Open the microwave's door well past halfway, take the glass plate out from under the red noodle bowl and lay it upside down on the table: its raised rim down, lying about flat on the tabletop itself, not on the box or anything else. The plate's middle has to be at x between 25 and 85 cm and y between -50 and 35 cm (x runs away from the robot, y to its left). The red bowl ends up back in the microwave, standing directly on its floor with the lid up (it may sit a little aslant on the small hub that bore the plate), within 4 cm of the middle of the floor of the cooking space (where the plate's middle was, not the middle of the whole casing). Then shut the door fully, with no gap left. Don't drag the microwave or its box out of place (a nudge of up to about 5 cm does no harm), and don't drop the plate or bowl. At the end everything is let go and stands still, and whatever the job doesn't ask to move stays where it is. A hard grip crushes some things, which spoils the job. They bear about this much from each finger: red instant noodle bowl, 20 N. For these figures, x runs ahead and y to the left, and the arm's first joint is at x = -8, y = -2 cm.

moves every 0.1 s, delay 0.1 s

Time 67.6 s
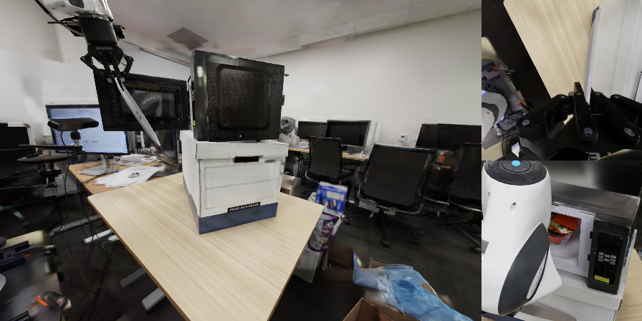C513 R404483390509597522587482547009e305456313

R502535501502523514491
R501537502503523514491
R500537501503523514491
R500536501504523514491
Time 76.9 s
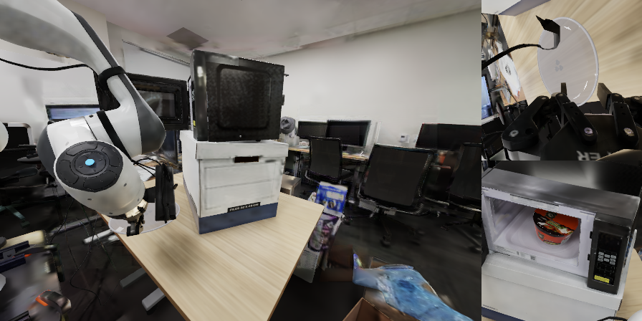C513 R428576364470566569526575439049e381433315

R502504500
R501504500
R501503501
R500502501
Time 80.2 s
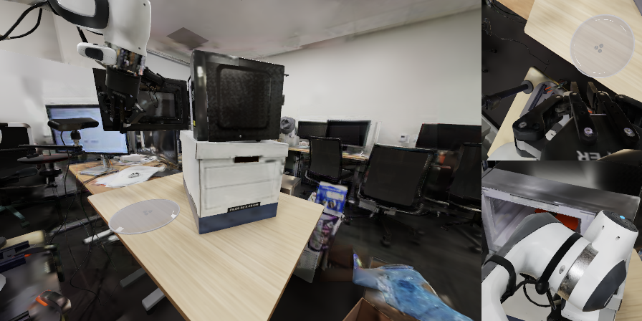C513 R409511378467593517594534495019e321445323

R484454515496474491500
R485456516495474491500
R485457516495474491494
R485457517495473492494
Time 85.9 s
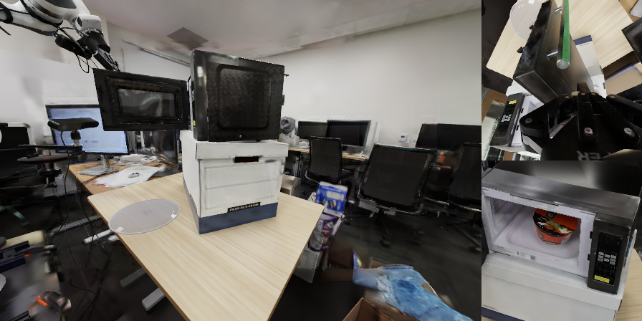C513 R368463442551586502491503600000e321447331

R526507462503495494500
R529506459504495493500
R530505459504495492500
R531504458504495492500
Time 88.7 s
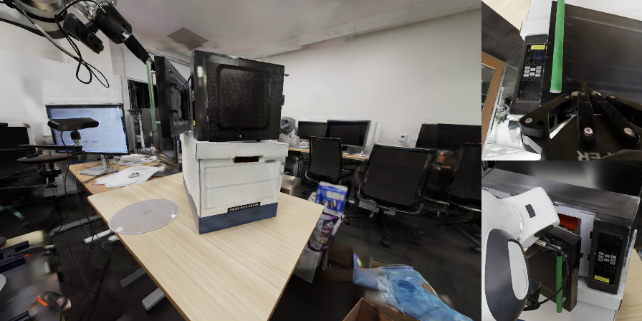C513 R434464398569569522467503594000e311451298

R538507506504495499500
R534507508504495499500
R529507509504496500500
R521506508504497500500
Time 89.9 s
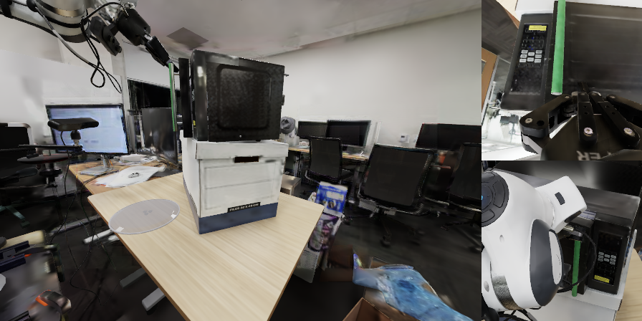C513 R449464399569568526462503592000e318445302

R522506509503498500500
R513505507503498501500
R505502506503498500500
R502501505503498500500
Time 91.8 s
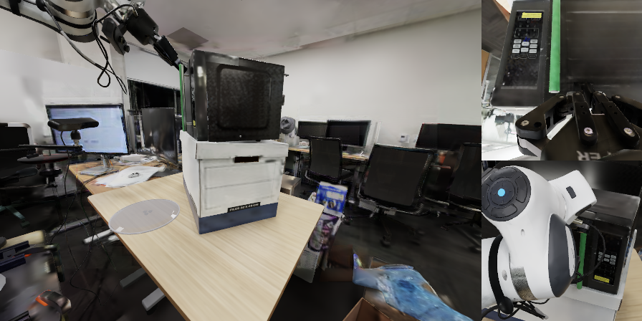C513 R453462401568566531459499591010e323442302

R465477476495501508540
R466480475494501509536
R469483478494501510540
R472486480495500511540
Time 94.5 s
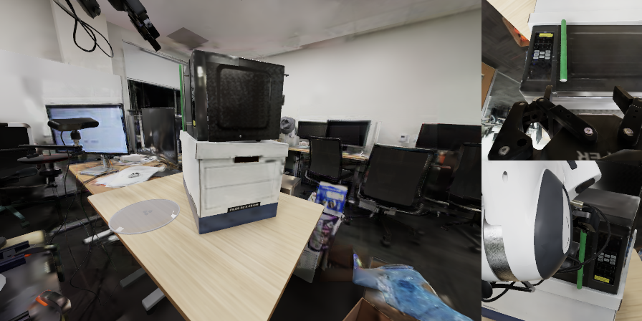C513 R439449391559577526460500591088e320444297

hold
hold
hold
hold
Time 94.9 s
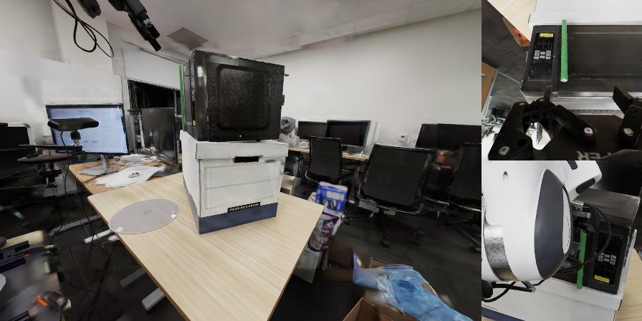C513 R439450391559577525460500592088e320445297

hold
hold
hold
hold
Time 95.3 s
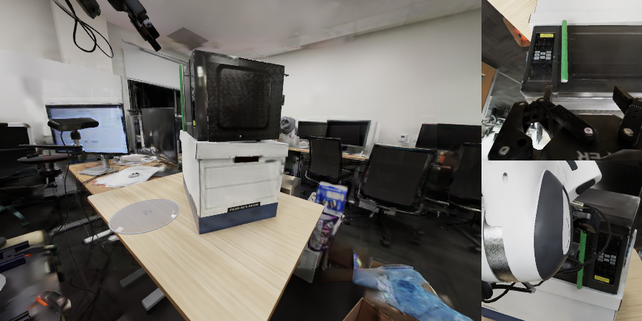C513 R439450391559577525460501592088e320445297

done
